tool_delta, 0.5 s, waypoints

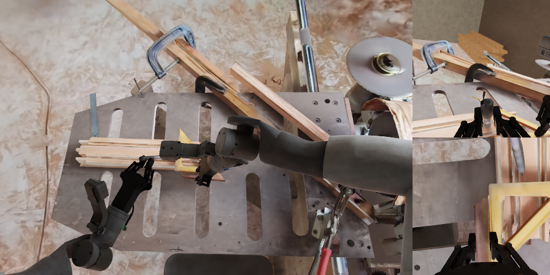R -51 796 250, -37 93 5, 8 -2 100, 18. L -183 728 269, 42 -1 91, 87 -27 -41, 15. Camera 863, -4 91 42, 100 4 0

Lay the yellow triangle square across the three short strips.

R495499502500499501482 L496511470500495500495
